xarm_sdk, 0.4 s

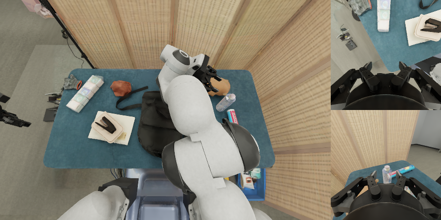R 619 -262 234, -24 -89 -37, -96 27 -3, 62. L 341 656 250, 0 0 -100, -36 -93 0, 85. Camera 224 -11 835, 36 2 -93, 8 -100 1
right.set_servo_cartesian([618.9, -262.4, 234.0, -175.5, -67.9, -110.1])
right.set_gripper_position(622)
left.set_servo_cartesian([341.4, 656.5, 250.5, -179.9, 0.1, -21.0])
left.set_gripper_position(850)

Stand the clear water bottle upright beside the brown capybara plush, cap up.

right.set_servo_cartesian([618.5, -255.2, 242.2, -177.5, -69.2, -109.1])
right.set_gripper_position(618)
left.set_servo_cartesian([341.4, 656.4, 250.4, -179.9, 0.1, -21.0])
